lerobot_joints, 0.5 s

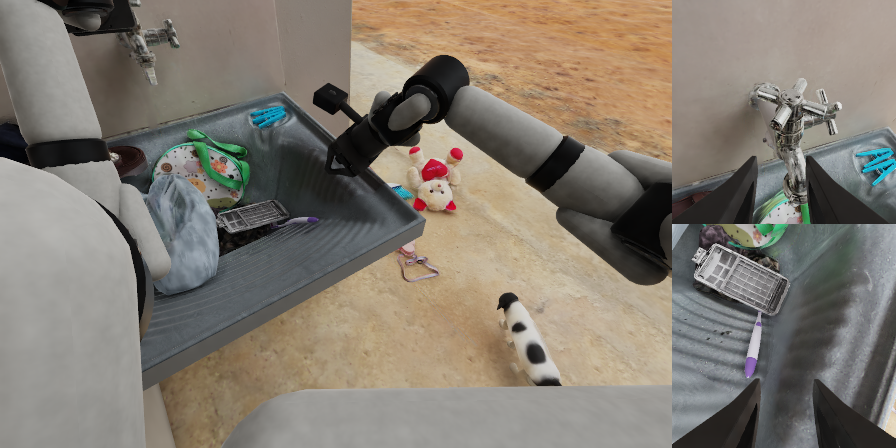R joints -44 21 -40 -103 40 64 -12, 574 59 52, 38 54 -75, 83 -55 2, 33. L joints -33 18 26 -113 22 77 3, 649 399 284, 91 23 -35, 25 -97 0, 30. Torso joints 703. Base. Camera 65 59 420, 69 0 -72, -1 -100 -1
{"right_j1.pos": -43.6, "right_j2.pos": 20.8, "right_j3.pos": -40.3, "right_j4.pos": -103.2, "right_j5.pos": 39.6, "right_j6.pos": 63.9, "right_j7.pos": -11.6, "right_grip.pos": 37, "left_j1.pos": -32.9, "left_j2.pos": 17.7, "left_j3.pos": 26.2, "left_j4.pos": -112.6, "left_j5.pos": 22.0, "left_j6.pos": 77.1, "left_j7.pos": 2.7, "left_grip.pos": 34, "t1.pos": 703.3, "forward.pos": 0.0, "left.pos": 0.0, "turn_left.pos": 0.0}

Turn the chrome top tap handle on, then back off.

{"right_j1.pos": -42.3, "right_j2.pos": 26.4, "right_j3.pos": -35.6, "right_j4.pos": -104.6, "right_j5.pos": 40.2, "right_j6.pos": 59.1, "right_j7.pos": -14.4, "right_grip.pos": 37, "left_j1.pos": -32.9, "left_j2.pos": 17.0, "left_j3.pos": 26.4, "left_j4.pos": -112.6, "left_j5.pos": 19.3, "left_j6.pos": 77.1, "left_j7.pos": 1.8, "left_grip.pos": 33, "t1.pos": 703.3, "forward.pos": 0.0, "left.pos": 0.0, "turn_left.pos": 0.0}
